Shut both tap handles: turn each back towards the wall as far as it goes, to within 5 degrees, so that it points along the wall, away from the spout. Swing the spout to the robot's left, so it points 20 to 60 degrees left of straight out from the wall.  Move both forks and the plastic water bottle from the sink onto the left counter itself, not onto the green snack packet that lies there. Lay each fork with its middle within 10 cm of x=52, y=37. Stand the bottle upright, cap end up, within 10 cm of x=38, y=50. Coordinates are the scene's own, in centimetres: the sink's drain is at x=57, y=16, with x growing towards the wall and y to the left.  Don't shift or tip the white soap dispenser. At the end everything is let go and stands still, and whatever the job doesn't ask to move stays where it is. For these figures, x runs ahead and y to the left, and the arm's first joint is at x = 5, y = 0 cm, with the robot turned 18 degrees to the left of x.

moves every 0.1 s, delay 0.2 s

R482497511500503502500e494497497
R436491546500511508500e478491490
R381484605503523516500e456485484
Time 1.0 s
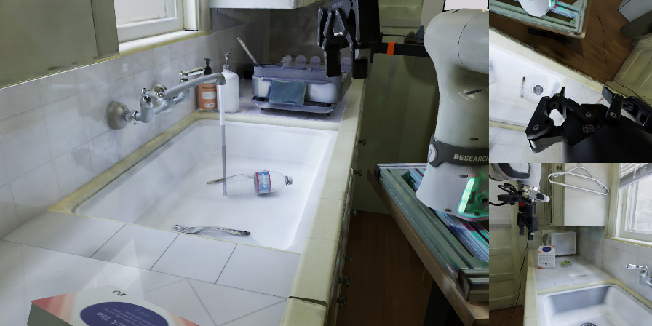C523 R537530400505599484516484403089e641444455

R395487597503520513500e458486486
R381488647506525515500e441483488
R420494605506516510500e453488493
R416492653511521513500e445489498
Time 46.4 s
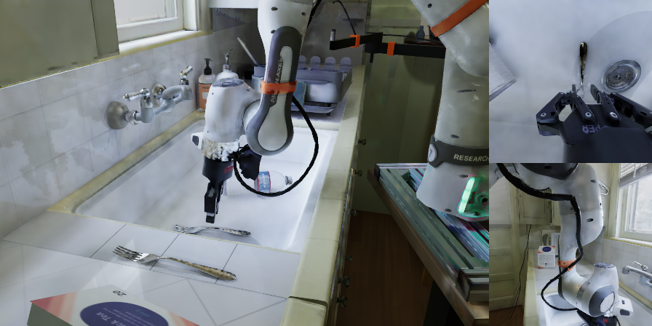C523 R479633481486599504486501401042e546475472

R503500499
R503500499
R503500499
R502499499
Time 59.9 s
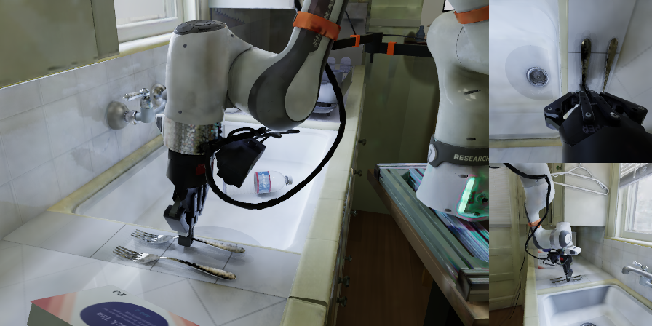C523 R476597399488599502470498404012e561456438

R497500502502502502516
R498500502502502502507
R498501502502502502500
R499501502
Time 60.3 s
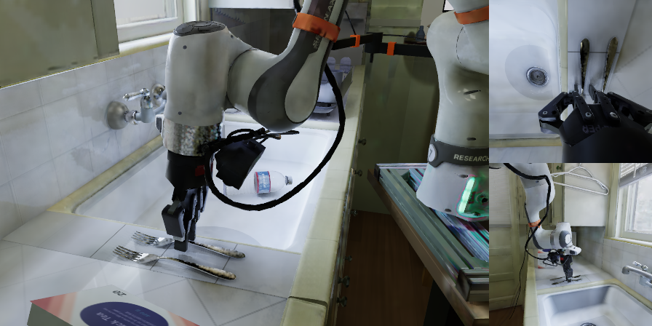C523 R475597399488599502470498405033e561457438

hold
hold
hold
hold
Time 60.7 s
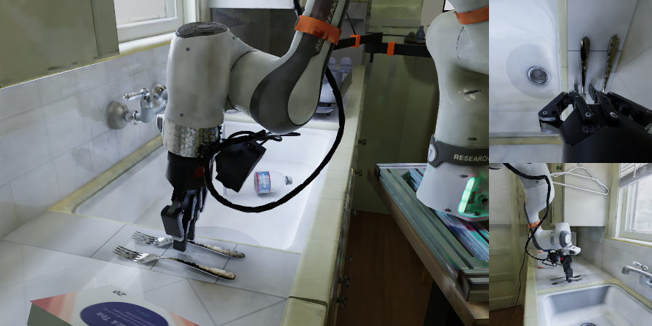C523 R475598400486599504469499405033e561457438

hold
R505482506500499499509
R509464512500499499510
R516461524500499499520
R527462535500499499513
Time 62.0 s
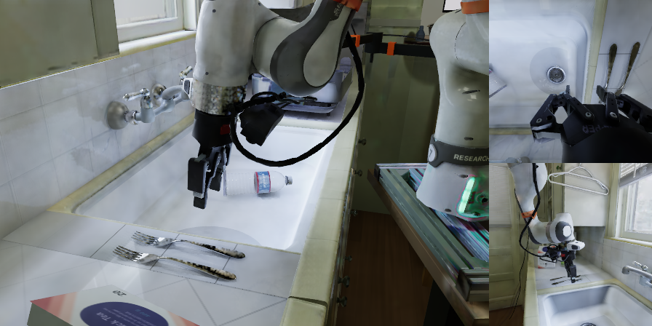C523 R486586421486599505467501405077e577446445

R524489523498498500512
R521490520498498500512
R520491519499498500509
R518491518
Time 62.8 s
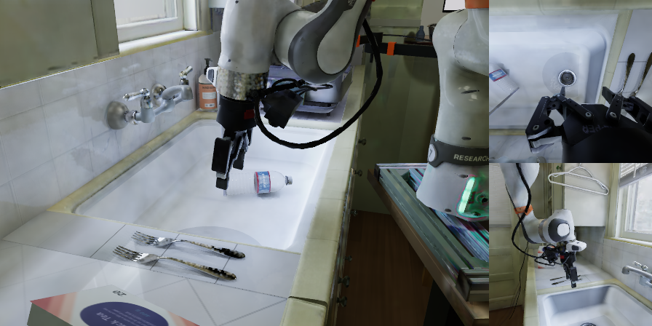C523 R494584432487599505468501405089e586442448

R512493512
R511493510
R510493508
R508493505
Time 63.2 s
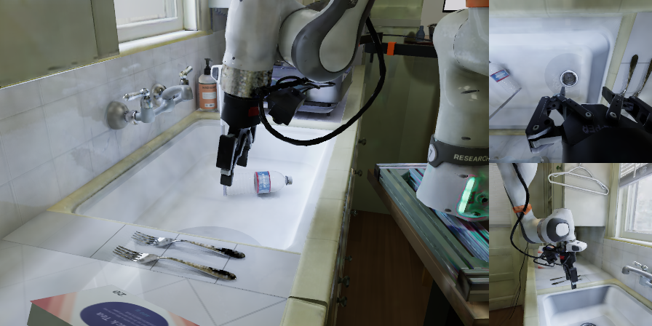C523 R496584435487599505468501405089e587442448

R507494504
R506494503
R506494503
R505495503
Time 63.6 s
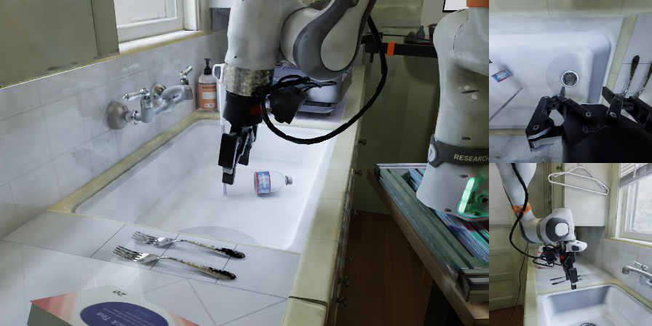C523 R496584435487599505468501405089e589441448

R504496502
R503498500
R502499498
R500500498
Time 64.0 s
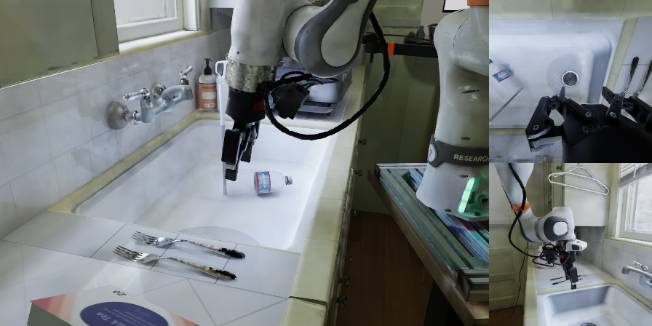C523 R498582436487599504469500405089e590441448

hold
hold
hold
hold
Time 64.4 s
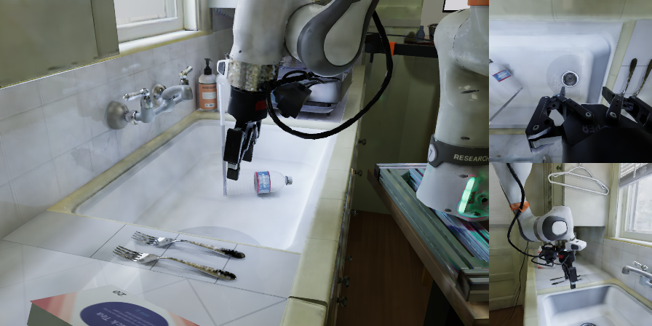C523 R498582436487599504469500405089e591441448

hold
hold
hold
hold
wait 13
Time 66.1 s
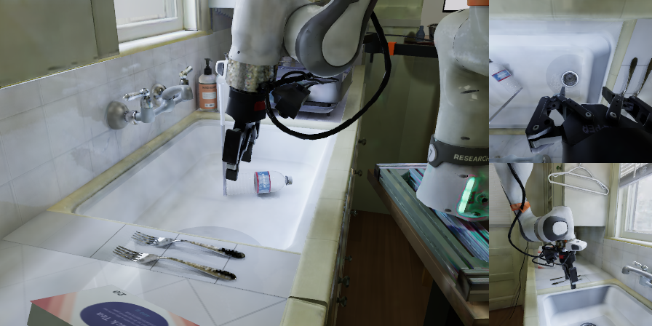C523 R497583437487599504469500405089e590441449

R500501502e500500500
R498502507500499500500e497501501
R496505515500498500500e493502503
R492508525500496499500e488503505
R489512535500494499500e482505508
R486516544499493499500e477507511
R485520551499492499500e472509515
R485524558499491499500e469511519
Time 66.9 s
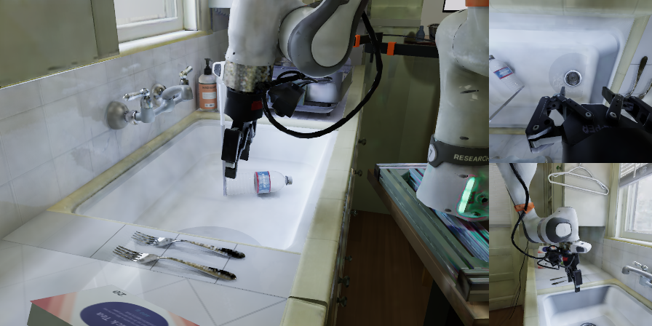C523 R496585445488599504473501404089e587442451

R487527563499490499500e467513522
R489529568499489499500e467515526
R492531572499488499500e468517530
R496533577499488499500e469519534
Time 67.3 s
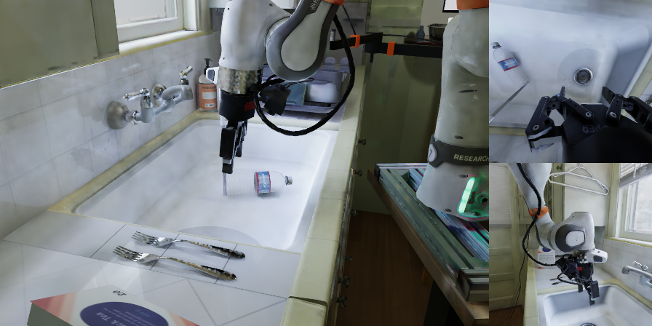C523 R493591464490600502481501402089e580445456

R501534581499488500500e472521538
R506535582499488500500e475522541
R511536582500488500500e479523543
R516536580500488501500e483524544
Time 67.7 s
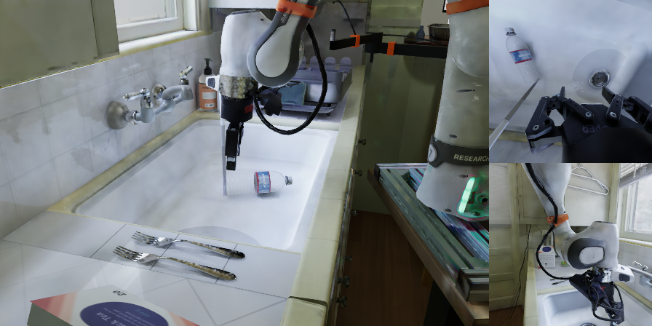C523 R494600488492600500492500400089e573450467

R520536576500489501500e486525544
R523536572500489502500e490525543
R525534567500490502500e494524541
R526532561501490502500e497523538
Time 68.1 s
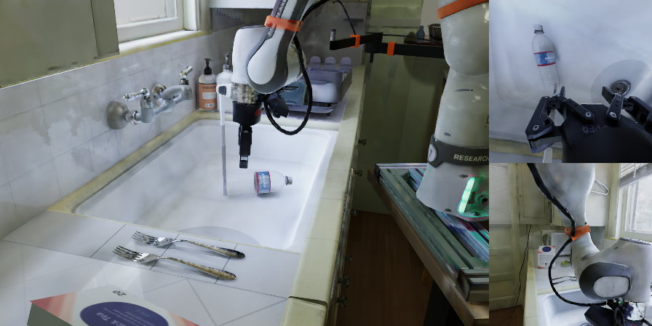C523 R502610512493600499502499400089e569456479

R526528554501491501500e499521534
R524525546501492501500e501519530
R520521537501494501500e501516524
R515516528501495502500e501513519
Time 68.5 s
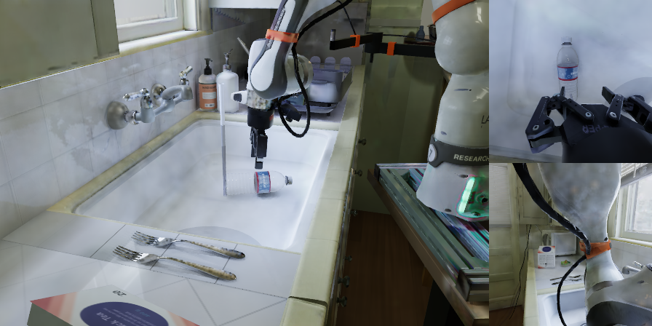C523 R511619530493600497511498401089e569462490

R509511519501496502500e500509512
R504506511501497502500e500505506
R500502505
R498501502
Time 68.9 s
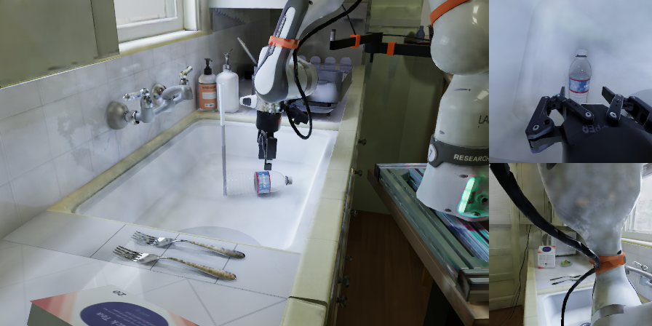C523 R515623537492600497514498401089e570465495

R498500502
hold
hold
hold
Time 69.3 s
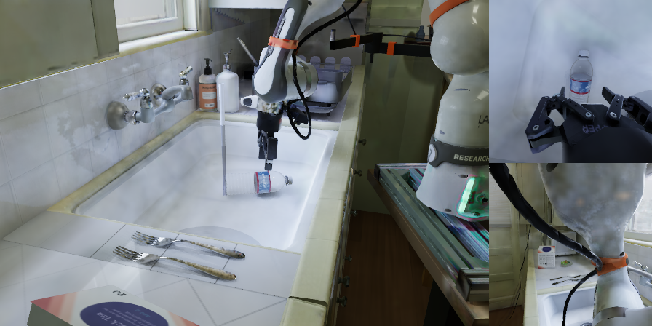C523 R515623537491600497515498401089e569465495

hold
hold
hold
hold
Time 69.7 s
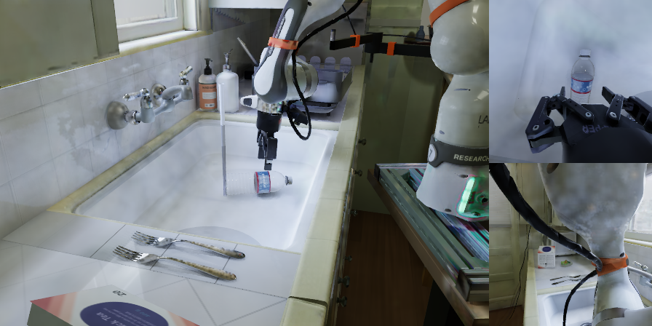C523 R515623538491600498515499401089e569466495

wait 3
R502499499
R502499499
R499514498501502499500
R497528497501503499500
R495542497500503499500
R494551499500503499500
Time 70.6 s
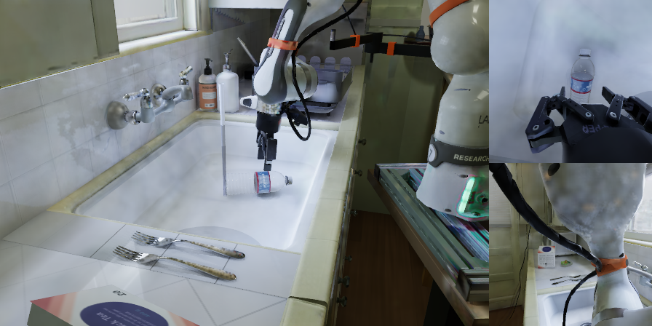C523 R515626536491600498516500401089e567469497

R493544503500503500500
R493535506500503500500
R494522507500503500500
R494512507
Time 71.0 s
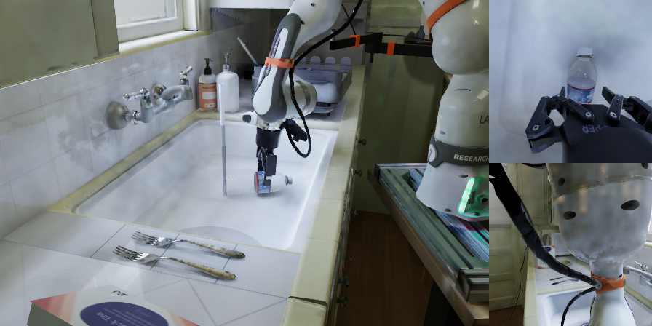C523 R514637535491600498515499401089e563475499

R494505506
R495503505
R496502504500503500460
R497502503500503500460
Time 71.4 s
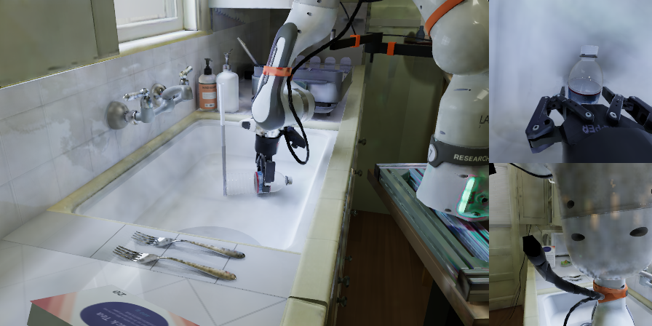C523 R514640536491600498515499401089e562478501

R497503503500502500460
R497503503500502500460
R498502503500502499460
R499503502500501499460
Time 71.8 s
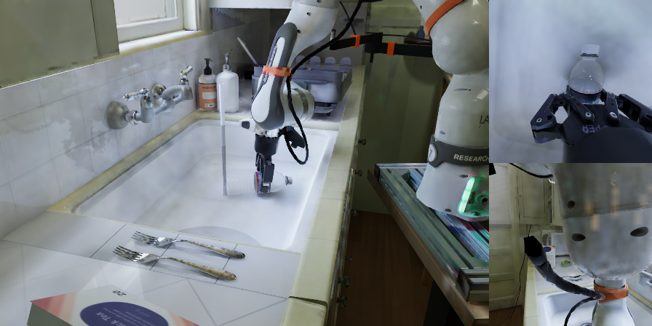C523 R513639536491600498514500401062e562478501

R499503501500501499460
R500503500500501499460
R500503500
R501503500
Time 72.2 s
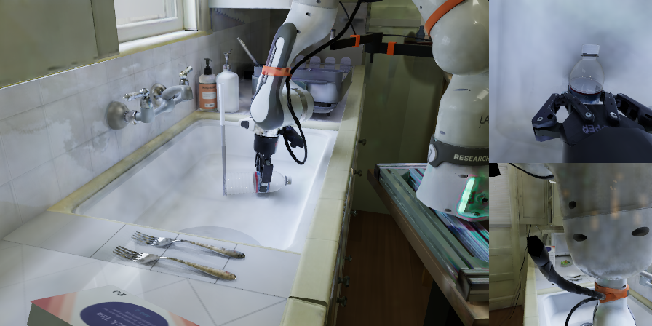C523 R513639537491600499512500401061e561478501

R501503500
R501503500
R506482490
R510462480499500498490
R513445465496504493490
R516430451493507488490
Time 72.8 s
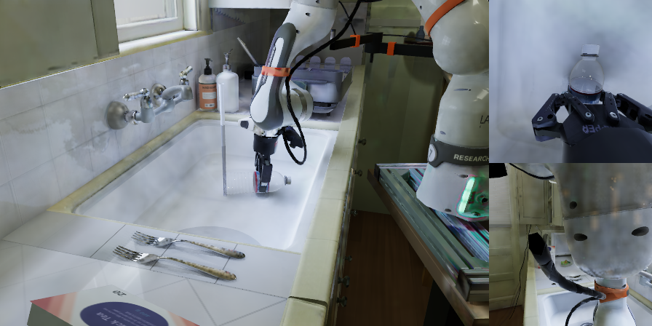C523 R513638535491600499511500401061e561475497

R514438459494506490490
R513438452493507489490
R516441447492509487490
R517442438491511484490
